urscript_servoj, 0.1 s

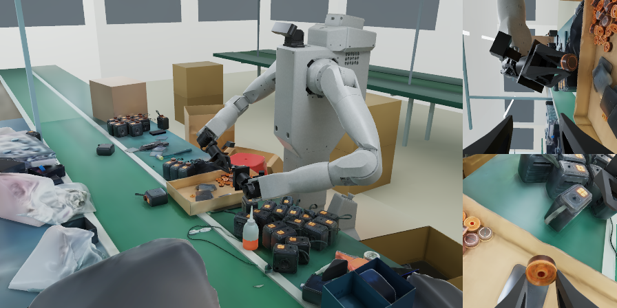R joints -28 -49 57 105 -9 15 64, 387 -40 144, -33 76 -56, 76 56 32, 25. L joints 15 57 -52 -103 -63 -46 -30, 402 83 191, 0 -100 0, -1 0 -100, 42. Camera 1008 1701 902, -32 -88 -34, -94 34 0
servoj([-0.4901, -0.8634, 0.9969, 1.8305, -0.1628, 0.2649, 1.1228]) # right
rq_move(183) # right
servoj([0.2689, 1.0029, -0.9117, -1.7962, -1.0976, -0.7975, -0.5242]) # left
rq_move(136) # left

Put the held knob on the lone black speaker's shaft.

servoj([-0.4320, -0.8490, 0.9514, 1.8154, -0.2745, 0.2425, 1.0700]) # right
rq_move(201) # right
